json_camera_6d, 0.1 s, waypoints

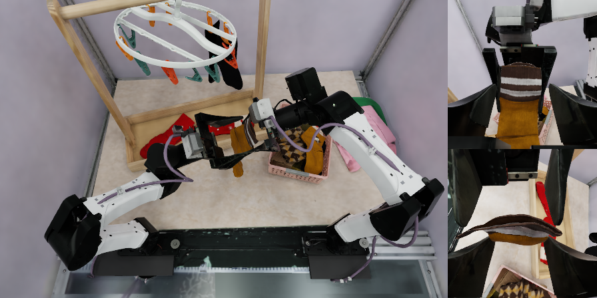R 69 -37 738, -88 30 37, -24 -95 20, 77. L 47 -36 683, 88 -33 -35, 27 94 -21, 86. Camera 955, -4 -48 -88
{"right": {"position": [0.069, -0.037, 0.738], "rotation": [-0.414, -0.083, -0.907, -0.244, -0.949, 0.198], "gripper": 0.077}, "left": {"position": [0.047, -0.036, 0.683], "rotation": [-0.398, -0.086, -0.913, 0.275, 0.939, -0.208], "gripper": 0.086}}

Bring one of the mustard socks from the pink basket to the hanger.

{"right": {"position": [0.069, -0.037, 0.738], "rotation": [-0.413, -0.087, -0.906, -0.249, -0.947, 0.204], "gripper": 0.067}, "left": {"position": [0.051, -0.038, 0.682], "rotation": [-0.401, -0.084, -0.912, 0.277, 0.938, -0.208], "gripper": 0.087}}
